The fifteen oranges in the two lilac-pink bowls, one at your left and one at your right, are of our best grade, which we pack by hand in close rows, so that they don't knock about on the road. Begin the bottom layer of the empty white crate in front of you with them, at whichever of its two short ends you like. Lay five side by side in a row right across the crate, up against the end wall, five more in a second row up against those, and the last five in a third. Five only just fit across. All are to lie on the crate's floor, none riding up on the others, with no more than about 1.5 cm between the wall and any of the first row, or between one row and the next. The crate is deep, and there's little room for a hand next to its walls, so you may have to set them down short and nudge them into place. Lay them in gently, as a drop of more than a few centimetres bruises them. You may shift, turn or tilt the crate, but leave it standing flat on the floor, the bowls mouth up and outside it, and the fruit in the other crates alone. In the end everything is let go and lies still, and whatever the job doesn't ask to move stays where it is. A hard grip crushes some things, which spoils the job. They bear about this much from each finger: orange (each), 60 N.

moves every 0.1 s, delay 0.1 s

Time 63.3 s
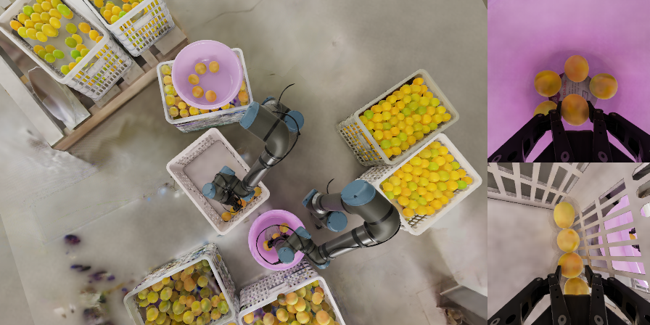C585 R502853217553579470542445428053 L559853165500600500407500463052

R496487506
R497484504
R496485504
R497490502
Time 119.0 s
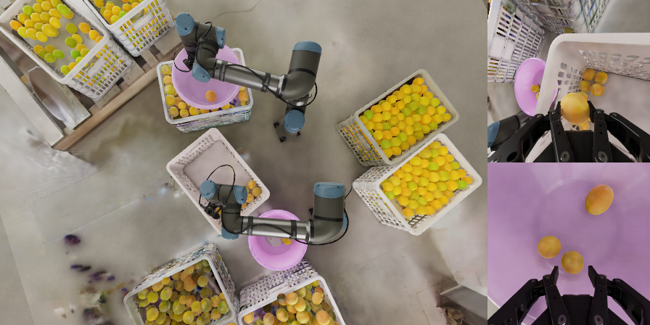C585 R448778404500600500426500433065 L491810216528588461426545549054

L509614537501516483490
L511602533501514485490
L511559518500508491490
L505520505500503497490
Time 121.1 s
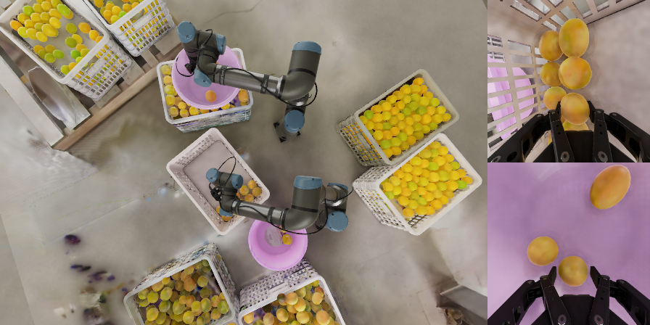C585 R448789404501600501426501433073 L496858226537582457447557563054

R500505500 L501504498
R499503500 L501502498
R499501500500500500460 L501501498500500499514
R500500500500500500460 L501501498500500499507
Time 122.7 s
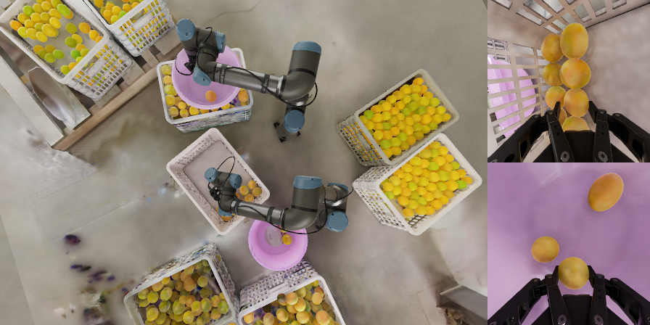C585 R448784404501600501426501433060 L495855227537582456448557563061

R500491500 L496491506
R500496500 L498496504
L499500502
hold
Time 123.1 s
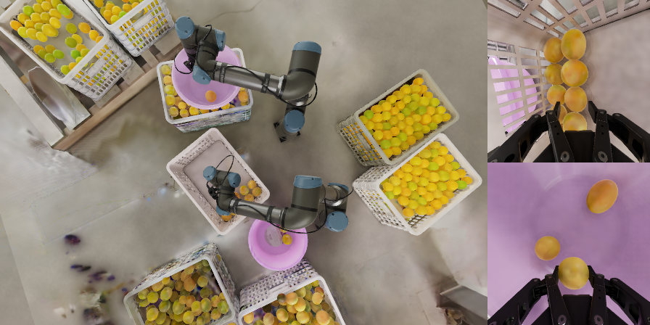C585 R448781404500600501426501433060 L493853228537582457448557563061

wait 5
L500482498498497503500
L503438491495490510500
L512382481491482519500
L526341472489476527500
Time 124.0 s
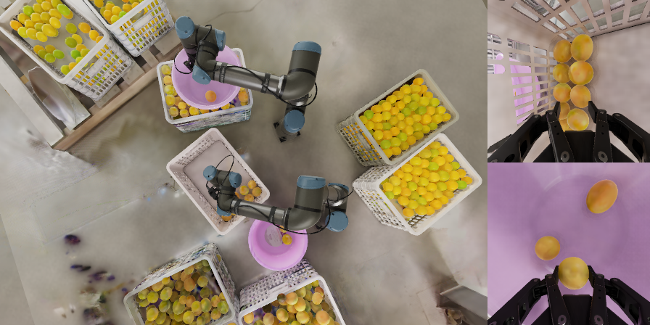C585 R448781404500600501426501433060 L494847228536582456443557560061

L523389480493483519500
L533395479494483519500
L539408480494483517500
L543404479494483518500
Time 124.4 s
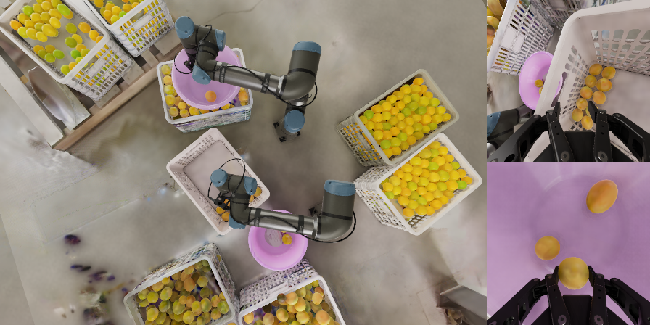C585 R448781404500600501426501433060 L504798220524586454416542535061

L522455490497492509500
L506488496500498502500
hold
hold
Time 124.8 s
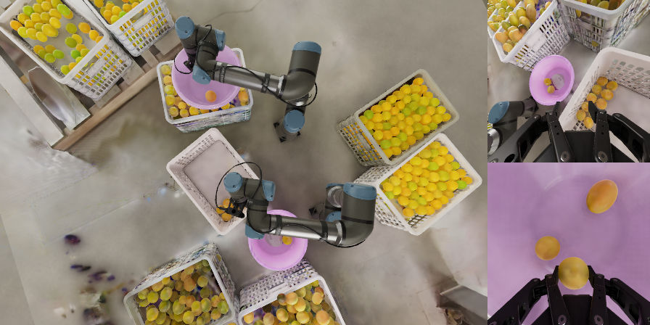C585 R448781404500600501426501433060 L512781216519587454408532524061

hold
hold
L501501495500499501500
L504507485501495501500
L510516468503489503500
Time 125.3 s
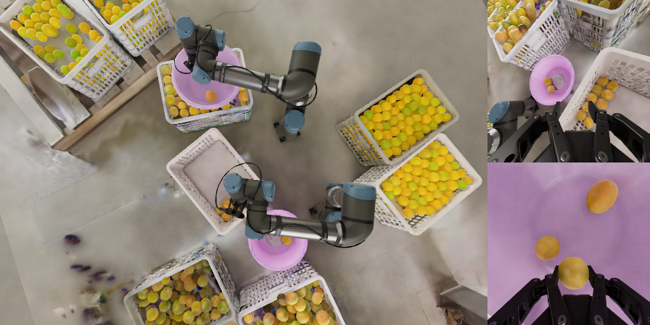C585 R448781404500600501426501433060 L512781215519587454408532523061

L516525452505483504500
L524533440506478505500
L532540433507474506500
L542546430508470508500
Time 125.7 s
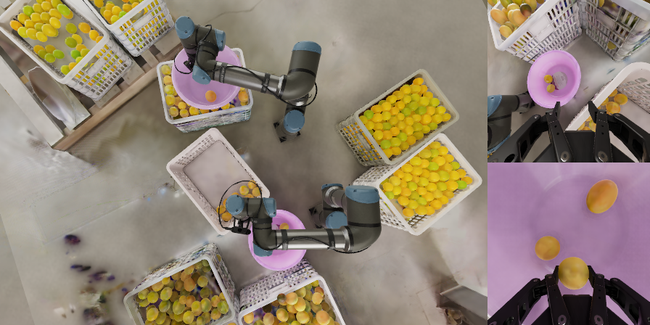C585 R448781404500600501426501433060 L518791198524590464404527504061

L551551430508468510500
L558556435507466511500
L564559443507465511500
L566561453506465512500
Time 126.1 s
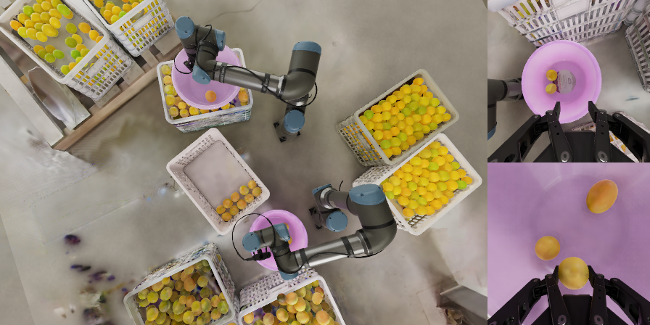C585 R448781404500600501426501433060 L537810173523596482407517468061

L566560464505466512500
L563559475504468512500
L557555485503469511500
L550551492502472511500
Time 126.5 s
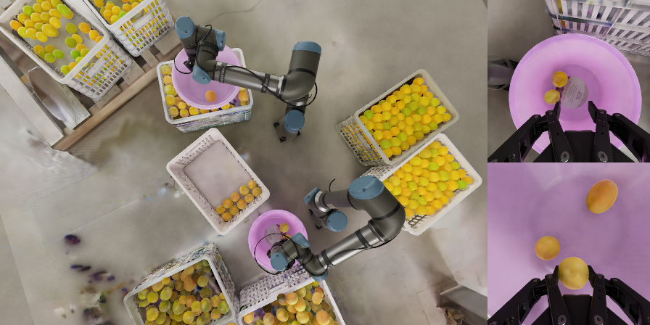C585 R448781404500600501426501433060 L560831161513599496426507433061

L540544498501476509500
L532537501500480508500
L522527503500485506500
L514517502500491504500
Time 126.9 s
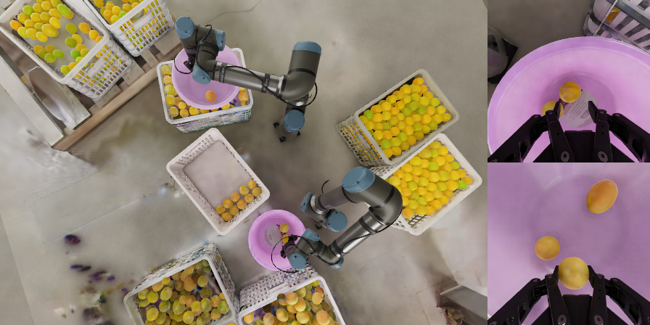C585 R448781404500600501426501433060 L574847160503600500448501414061

L505507501500496502500
L501502500
hold
hold
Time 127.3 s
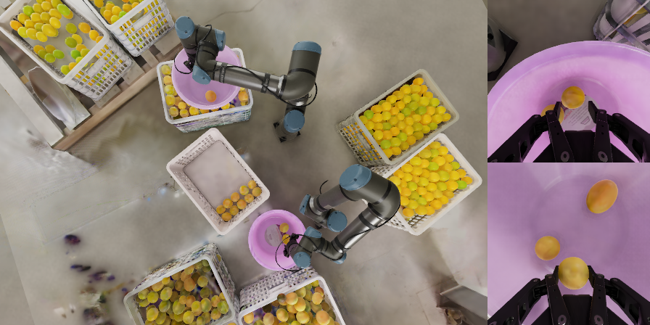C585 R448781404500600501426501433060 L577850160500600500454500411061

hold
R500494490500498501490
R503479463500493504490
R511459425500485508490
R526444393499479512490
R542439379498474514490
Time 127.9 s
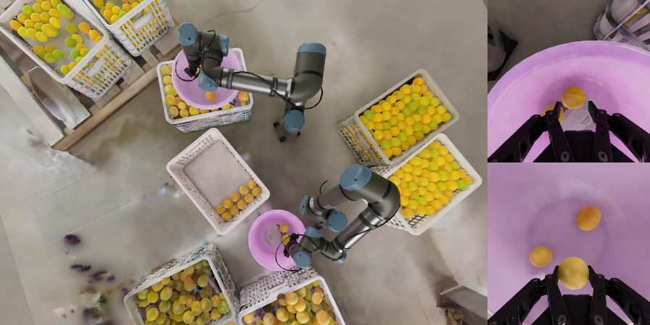C585 R450772387494600500434497425060 L577850160500600500454500411061

R558442381497472515490
R568451395496472515490
R570463415495474513490
R560475439495479510490
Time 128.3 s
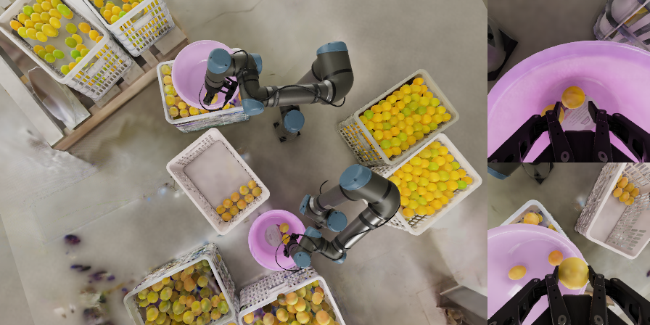C585 R471753347478597491464484408060 L577850160500600500454500411061

R540486464497486507490
R519495485499494503490
R505499497
hold
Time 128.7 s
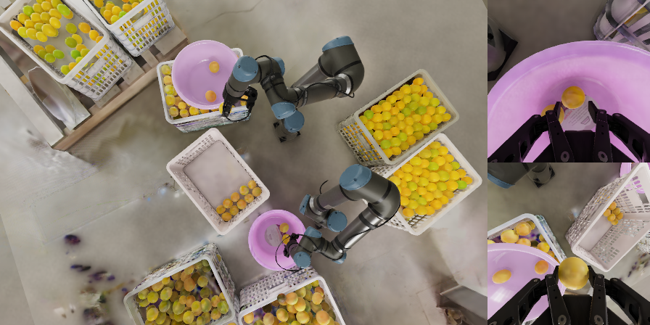C585 R484748334472595484481478404060 L577850160500600500454500411061

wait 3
R495503495500499500490
R482510480499495499490
R463522457497489499490
R446538432496483498490
R437553411495479498490
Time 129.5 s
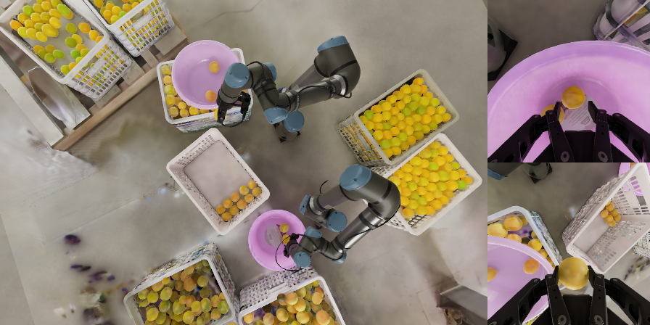C585 R476752325475595480489477403060 L577850160500600500454500411061

R435569394495475497490
R441584382494472496490
R465559421496481497490
R474567417495481498490
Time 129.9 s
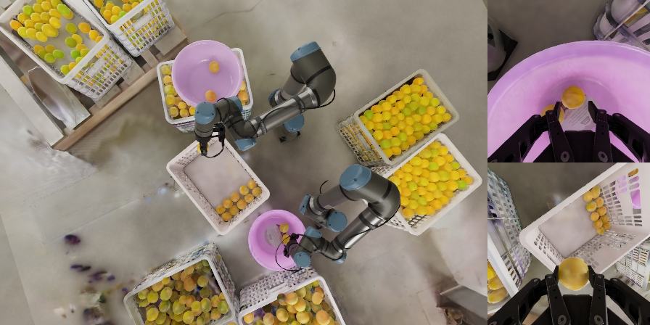C585 R454776288486594468517470406060 L577850160500600500454500411061

R482580409494479498490
R485574418495481498490
R497575424495481498490
R506582422494480498490
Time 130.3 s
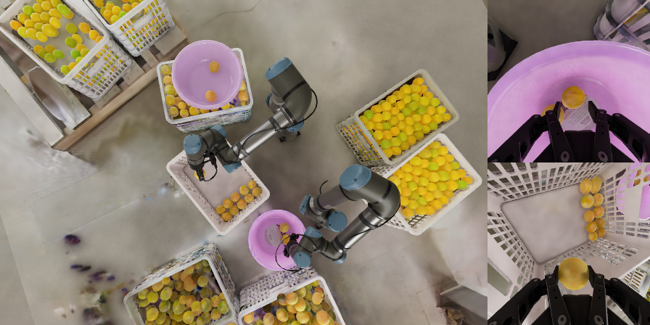C585 R448801260496592460537464414060 L577850160500600500454500411061

R507575430495482498490
R514570441495484498490
R519569446494484499490
R528587436493480498490
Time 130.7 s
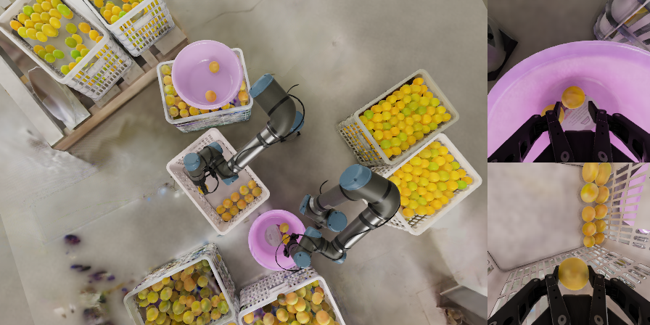C585 R451827236507589454553458427060 L577850160500600500454500411061

R526567455495485498490
R519542473497491499490
R509519488499496499490
R503505497
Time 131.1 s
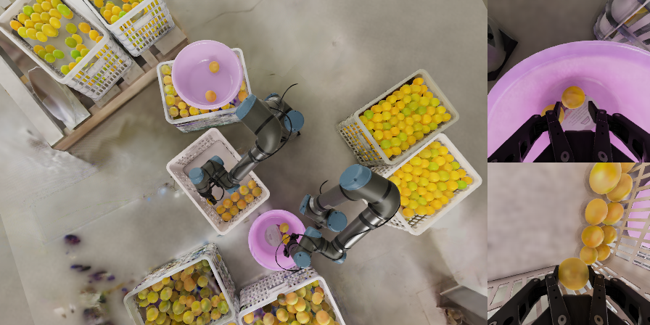C585 R459849221517586451564453439060 L577850160500600500454500411061

hold
hold
hold
L501505500500501500519
